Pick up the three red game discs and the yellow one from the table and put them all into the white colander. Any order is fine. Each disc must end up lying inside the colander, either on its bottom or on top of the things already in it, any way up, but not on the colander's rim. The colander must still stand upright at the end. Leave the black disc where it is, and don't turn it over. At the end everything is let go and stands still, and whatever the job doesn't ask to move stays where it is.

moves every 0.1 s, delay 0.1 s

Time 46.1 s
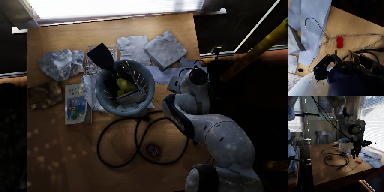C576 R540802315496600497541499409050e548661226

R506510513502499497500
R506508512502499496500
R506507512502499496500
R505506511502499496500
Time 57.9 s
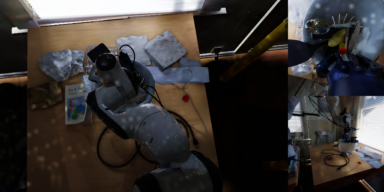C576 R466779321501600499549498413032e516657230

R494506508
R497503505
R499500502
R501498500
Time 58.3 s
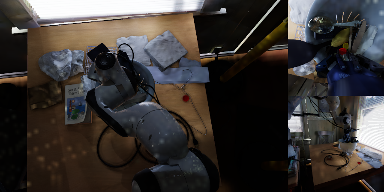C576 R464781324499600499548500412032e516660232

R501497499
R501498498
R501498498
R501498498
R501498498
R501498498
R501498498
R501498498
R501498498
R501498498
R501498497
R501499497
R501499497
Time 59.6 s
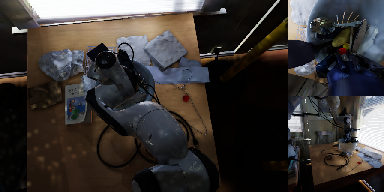C576 R464781325499600500548500412032e516660232

R501500497
R501500497
R501500498499500500519
R501500499499500500519
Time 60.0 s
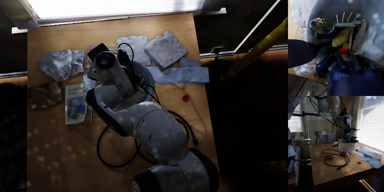C576 R464781324499600500549500413032e516659232

R501500499499500500519
R501500499499501500512
hold
hold
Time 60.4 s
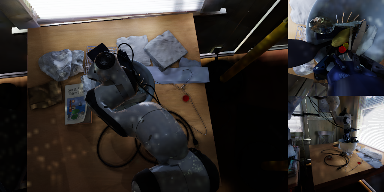C576 R464781324500600500549500413051e516659232

hold
hold
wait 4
R509480500
R519460499500500501500
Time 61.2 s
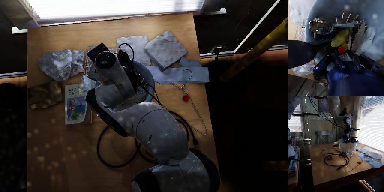C576 R465781324500600499548499413051e516659231

R537450498
R551448495
R555462490500497501500
R553476488500496501500
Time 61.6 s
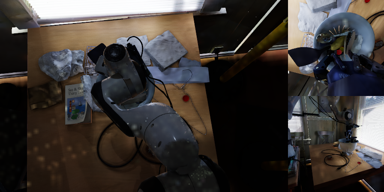C576 R476767326500600500547500412051e520652227

R547487486499496501500
R529495488499496501500
R527498490500496501500
R529499491500496502500
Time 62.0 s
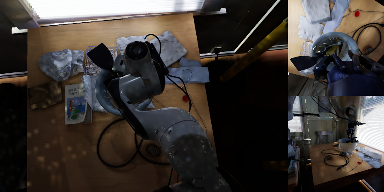C576 R492762324500600499548499412051e526646222

R536499493500497502500
R528499495501497502500
R530502496501497502500
R531505496502497502500
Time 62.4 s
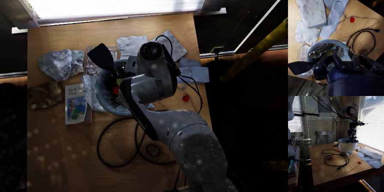C576 R503762322500600498549498413051e530645219

R535507497502497502500
R527506499502497502500
R529509500503497502500
R531512500503497502500
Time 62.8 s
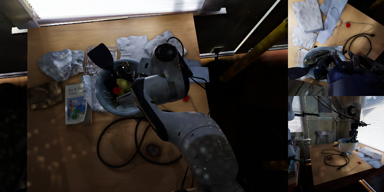C576 R514764321500600497550497413051e533644218

R536516500503496502500
R527513501503497502500
R527517502503497502500
R527522503503497502500
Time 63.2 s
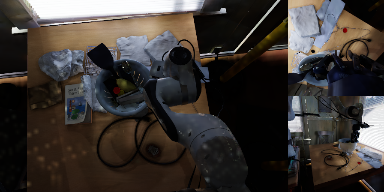C576 R525767320500600497551497414051e537645217

R530528504503496502500
R522525505502497502500
R522531506502497502500
R522535508503496501500
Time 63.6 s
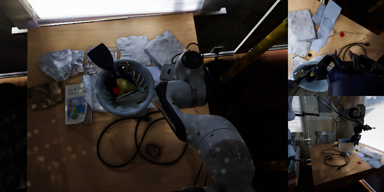C576 R535772318499600496551497414051e541647218

R526540509503496501500
R520534510503496500500
R518538511503496500500
R516542512503496500500
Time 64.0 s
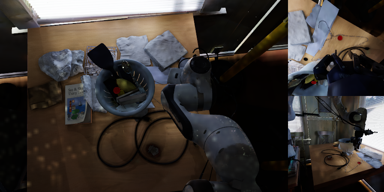C576 R541780317499600496551497414051e543650220

R516545513503496500500
R513540514503496500500
R509538514503496500500
R506534515504496500500
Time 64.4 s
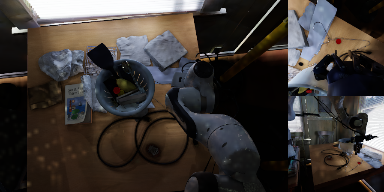C576 R545790316499600496552497414051e546655223

R504531515504496500500
R503529514503496500500
R502526513503496499500
R502523514503496499500
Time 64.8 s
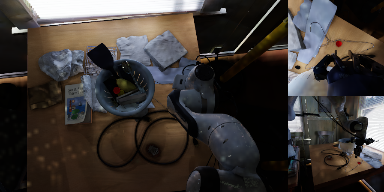C576 R547797317498600496552498415051e548659225

R501521513503496499500
R501520513503496499500
R501519513503496499500
R501520513503496499500
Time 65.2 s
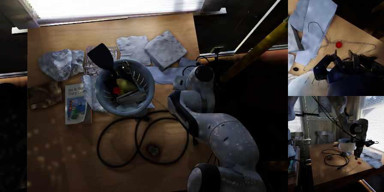C576 R547800317498600496552498415051e549662226

R500517513503496499500
R500514512503497498500
R499512512503497498500
R499510512503497498500
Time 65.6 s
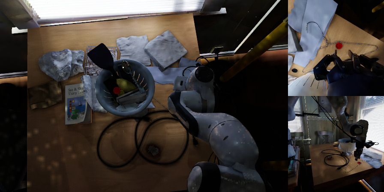C576 R548802317498600496553498415051e549663227

R499510512503497499500
R500510511503497499500
R500510509503497499500
R500508506
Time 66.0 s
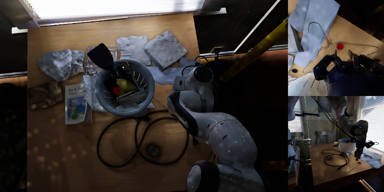C576 R547803319498600498554499416051e549664228

R500504504
hold
R500498501
R500497499
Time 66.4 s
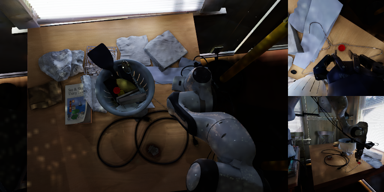C576 R547805320499600500555500417051e549666229

R500498498
R500498498
R500498498
R500498498
R500498498
R500498498
R500498498
R500498498
R500498498
R500498498
R500498498
R499499498
R499499497
R499500497
R499500497
hold
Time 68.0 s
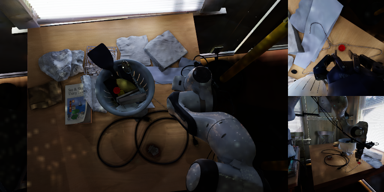C576 R547805320499600500556500417051e549666229

hold
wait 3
R501505500
R501509500
R501512500
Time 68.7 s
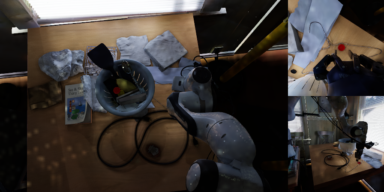C576 R547805320499600499556500417051e549666229

R500512502
R499514504
R499516505
R499516506
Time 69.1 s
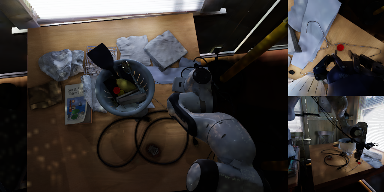C576 R548806318499600498556499417051e549666229

R499515507
R499515507
R499513508
R499513508
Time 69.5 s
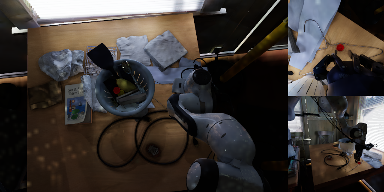C576 R547808318499600498555499417051e550667229

R500512509
R500512509
R500511509
R500511509
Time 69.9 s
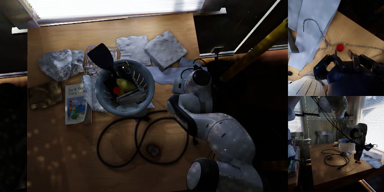C576 R547809318498600498555499417051e550667229

R499510510
R499510510
R499509509
R500507508
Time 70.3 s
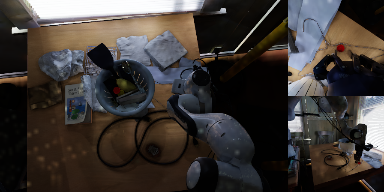C576 R547810319499600499556500417051e550668230

R501504505
R501501503
hold
R500500500
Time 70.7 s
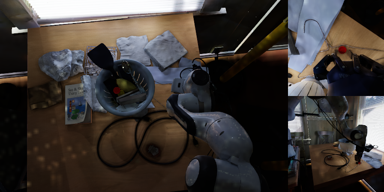C576 R547812320499600500556500417051e549670231

hold
hold
hold
hold
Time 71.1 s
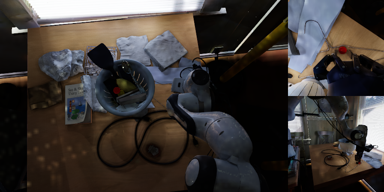C576 R547812320499600500556501417051e549670231

hold
R499500498500500500460
R499500498500499500460
R499500498500499500460
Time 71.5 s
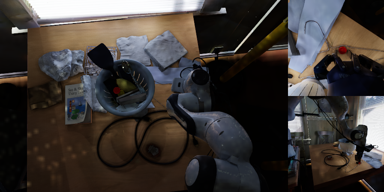C576 R548811321499600500555500417043e549670231

R498500497500499501463
R498500496499499501470
R498499496499499501470
R498499496499499501470
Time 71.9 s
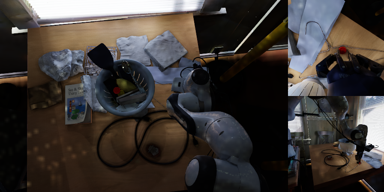C576 R548811321499600500556501417031e549669230

R498499496
R498499496
R498499496
R498499496
R497475496
R495451496
R489428496
R485412493
R488429489
R479433486499500500490
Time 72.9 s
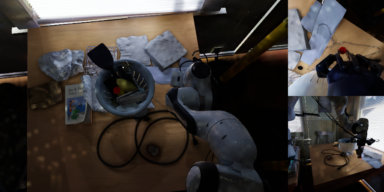C576 R545795324499600501556501417031e548662227

R470437485
R456438486
R447437488
R446447488498503500490
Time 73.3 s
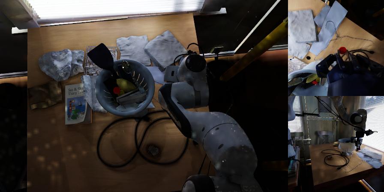C576 R535778324499600501557502418031e543652221

R449458489498503500490
R453467490498503500490
R467477491498503500490
R467481492499503500490
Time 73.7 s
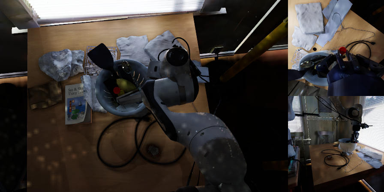C576 R519767323499600501557501418031e537646218

R464483493499503500490
R457482494499503500490
R464483494499503500490
R462485496
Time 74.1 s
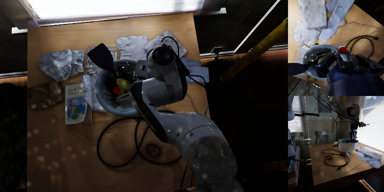C576 R508765323500600501557501418031e533645219

R461486497
R457488499499503500490
R464489500
R463493501
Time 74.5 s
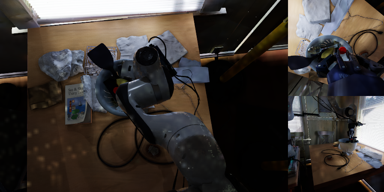C576 R496763322500600501557501418031e528644219

R461498503
R457502504
R464503505
R465509507
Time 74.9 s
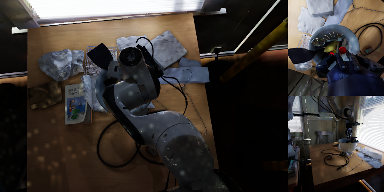C576 R484763321499600500556501417031e524645221

R467514508
R466518509
R471517509
R478519510
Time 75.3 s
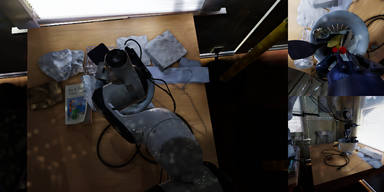C576 R471769320499600499556500417031e520650225

R485519511
R490518512
R492516512
R492514512
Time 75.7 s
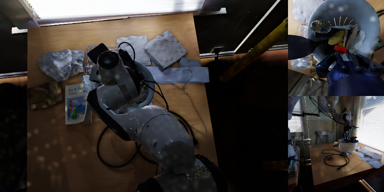C576 R468774320499600498556499417031e518653228

R493511511
R493508511502502500490
R494507511502502500490
R494506511503502499490
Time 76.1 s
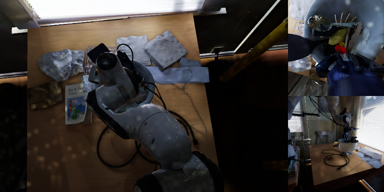C576 R466778320499600497556498417031e517656230

R494507511503502499490
R495505510503502499490
R497502510
R498500510
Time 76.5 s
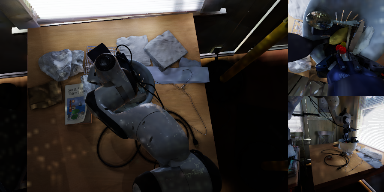C576 R464780321500600498556498417031e516657231

R499498511
R499498510
R499498510
R499499508
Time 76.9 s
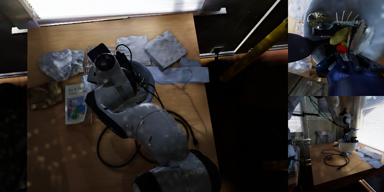C576 R464780322500600499555499416031e516658231

R499500505
R500500503
hold
hold
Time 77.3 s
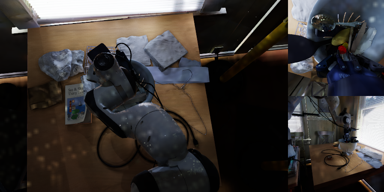C576 R464780323500600500554500416031e515658231

hold
R500500499500499500516
R500500499500499500516
R500500499499499500516
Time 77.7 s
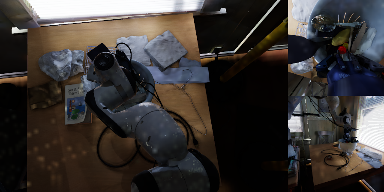C576 R464780323500600500554500416034e515658231

R500500499499500501508
hold
hold
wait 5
R499482498
